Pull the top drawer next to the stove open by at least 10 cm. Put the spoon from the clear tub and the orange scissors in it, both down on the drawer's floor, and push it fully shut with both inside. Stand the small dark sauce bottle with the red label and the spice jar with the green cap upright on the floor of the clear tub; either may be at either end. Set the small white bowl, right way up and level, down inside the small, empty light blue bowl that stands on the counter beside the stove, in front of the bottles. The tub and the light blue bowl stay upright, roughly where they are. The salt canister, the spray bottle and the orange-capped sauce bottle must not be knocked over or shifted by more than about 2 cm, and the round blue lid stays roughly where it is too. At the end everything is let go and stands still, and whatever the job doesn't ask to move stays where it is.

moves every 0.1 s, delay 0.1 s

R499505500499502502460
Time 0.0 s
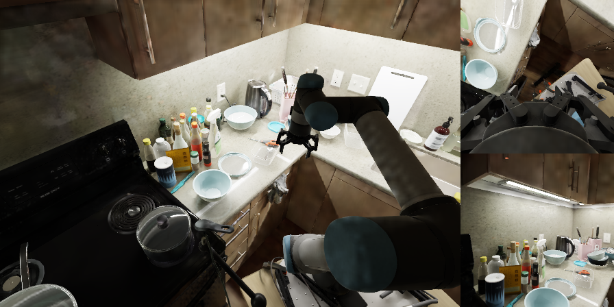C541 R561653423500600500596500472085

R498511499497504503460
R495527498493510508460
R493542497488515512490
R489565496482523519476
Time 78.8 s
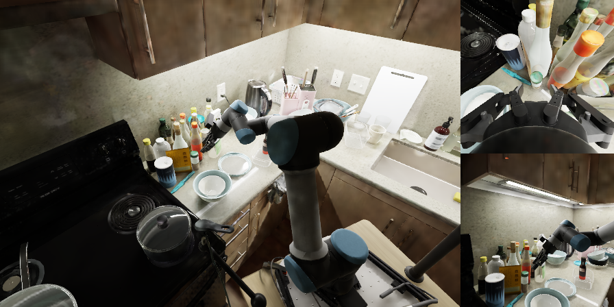C541 R466694487439579503504500600061

hold
hold
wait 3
R498504500500500500493
R496509500500501500493
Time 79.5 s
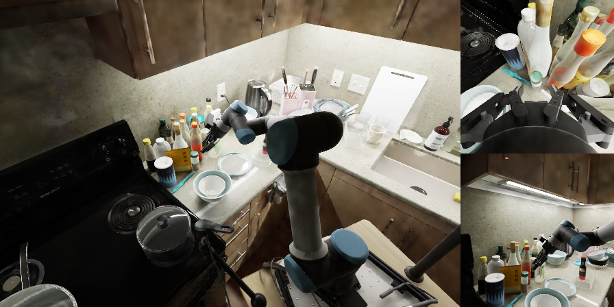C541 R465695487439579503504500600061

R491520499500502501493
R487530499
R483538499499503501500
R481542499499503500500
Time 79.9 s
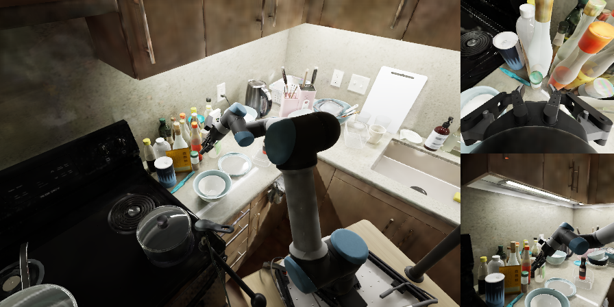C541 R464698487439579503505499600054

R480541499
R480538499
R480534500
R480530501
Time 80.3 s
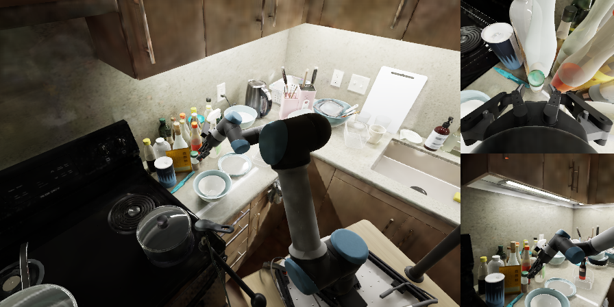C541 R459708487439579504507500600054

R483525501
R486520501
R490514501
R494508501
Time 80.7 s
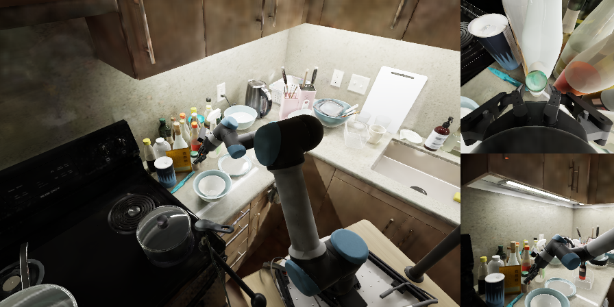C541 R455715487439579504507500600054

R497504500
R498502500
hold
hold
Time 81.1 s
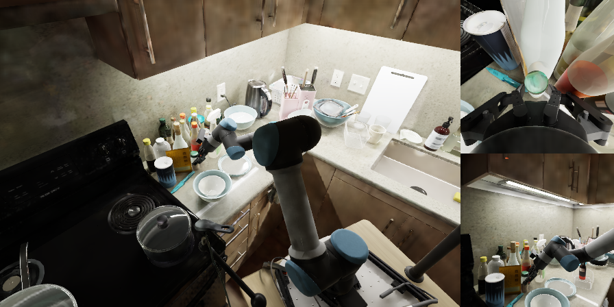C541 R454716487439579504507500600054

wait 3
R500499500500500500460
R500499500500500500460
R500499500500500500460
hold
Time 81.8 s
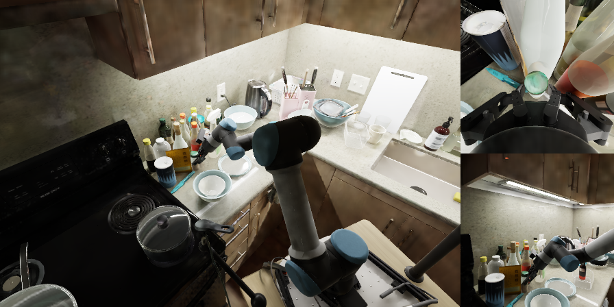C541 R453716487439579504507500600047

R500500500500500500461
R501500500500500500465
R501500500500500500465
R501494500500500500465
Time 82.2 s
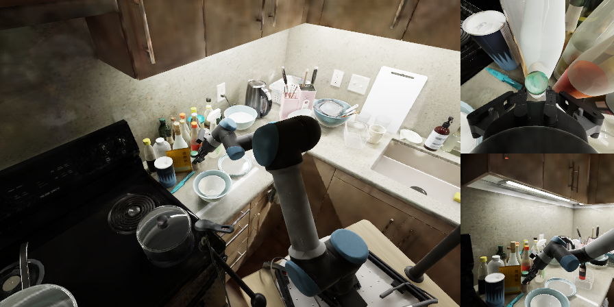C541 R453716487439579504507500600035

R501489500
R506474500
R511460500
R524446500
R536436499501501501490
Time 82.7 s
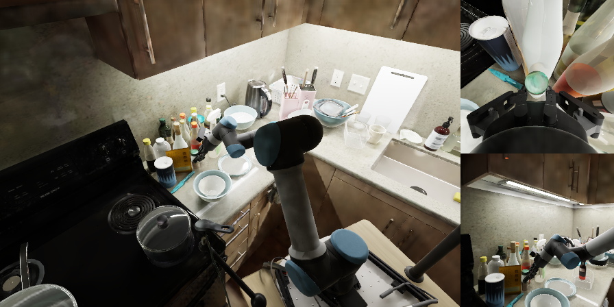C541 R455712487439579504507501600035

R552439501501505501490
R565445503501509501490
R582460507500517500490
R596472511500523500490
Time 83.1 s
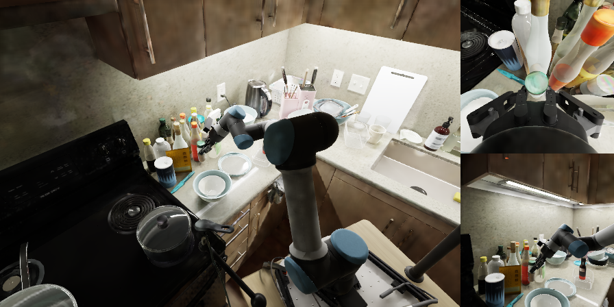C541 R465698487439579506511500599035

R606483514500527500490
R613490517500529500490
R615495519501529500490
R615499521501528500490
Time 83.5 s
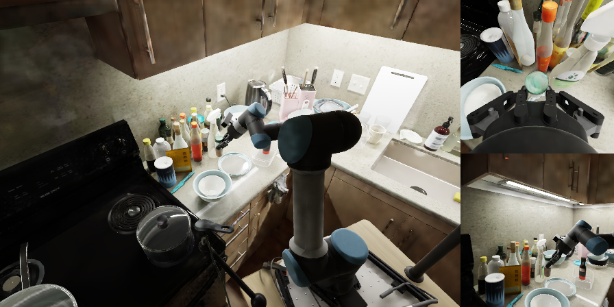C541 R490694490442579518531501595035

R613502522501527500490
R611504523501525500490
R603506522501523500490
R595506521501520500490
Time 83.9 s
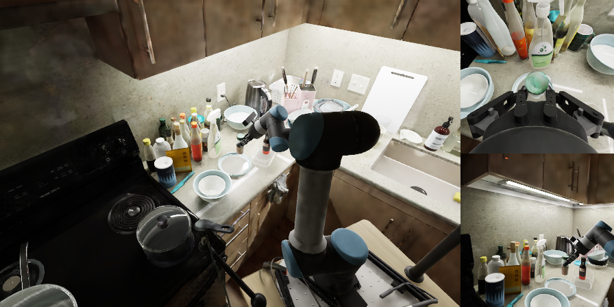C541 R517694496447579531551500586035

R581506518500517500490
R569505515500514500490
R552504511500510500490
R539502508501508500490
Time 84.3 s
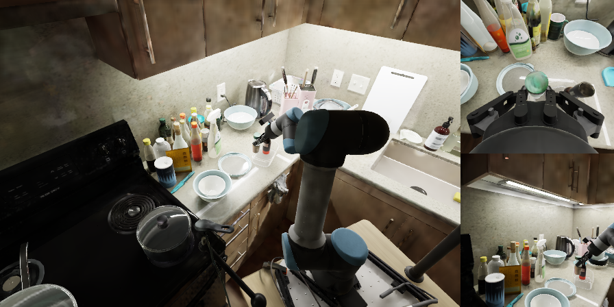C541 R537696501453579538563500577035

R525501505501505500490
R515499503501503500490
R508498502
R505498501
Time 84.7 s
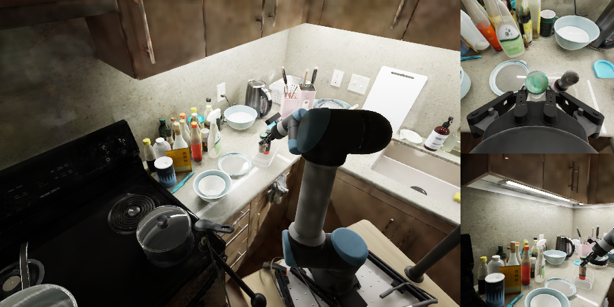C541 R544697502454579541567500574035

R503498501
R502498500
R501498500
hold
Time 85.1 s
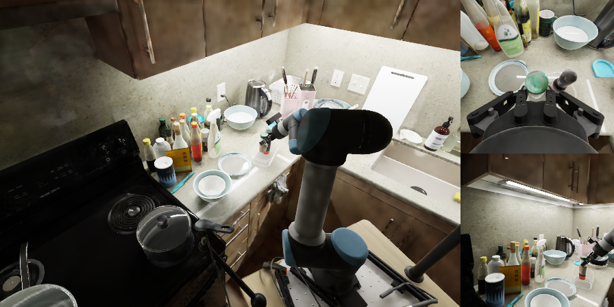C541 R545697503455579541567500574035

hold
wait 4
R500506500
R500512500
R500527500
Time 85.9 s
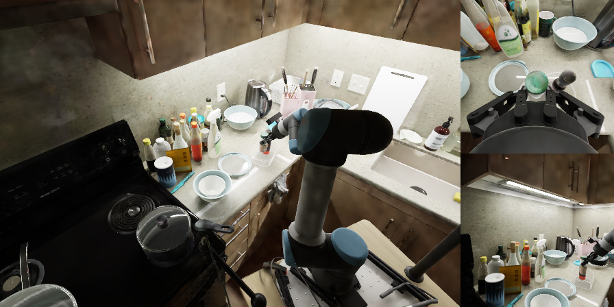C541 R545697503455579542568500574035

R500540500
R499546500
R499548500
R499541499
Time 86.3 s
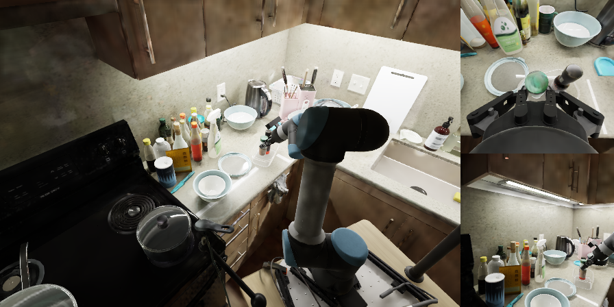C541 R545704503455579542568500574035

R499533499
R499525499
R500520499
R500515499
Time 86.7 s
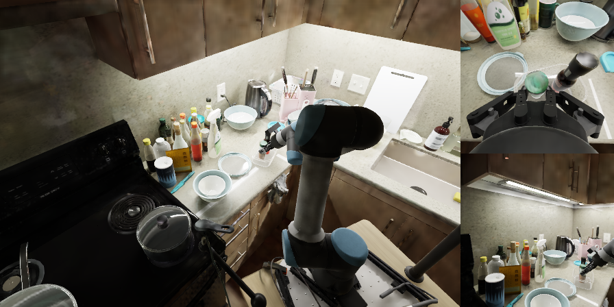C541 R545712503455579542568499574035

R500510499
R499507499
R499505500
R499504500
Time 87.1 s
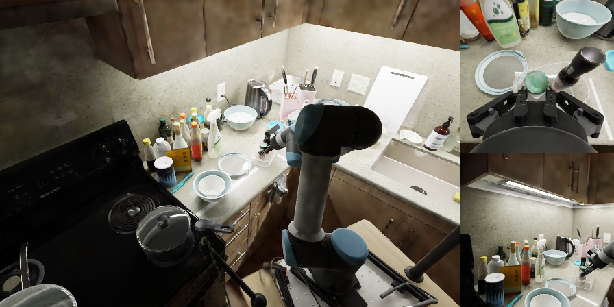C541 R545714503455579542568500574035

R500504500
R500503500
R500502500
hold
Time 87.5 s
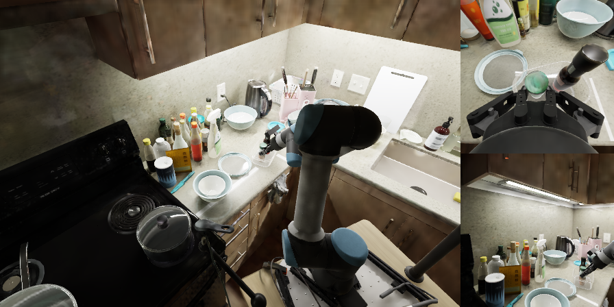C541 R545715502455579542568500574035

hold
R500499500500500500522
R500499500500500500522
R500499500500500500522
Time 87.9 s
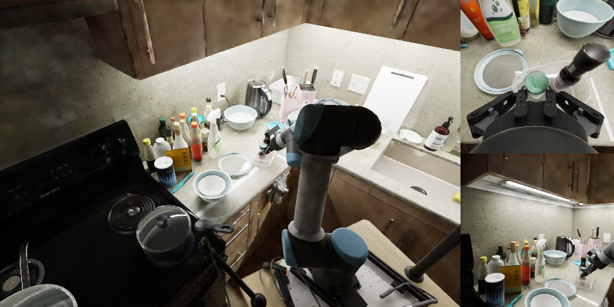C541 R545715502455579541568500574035

R500499500500500500522
R500499500500500500517
hold
hold
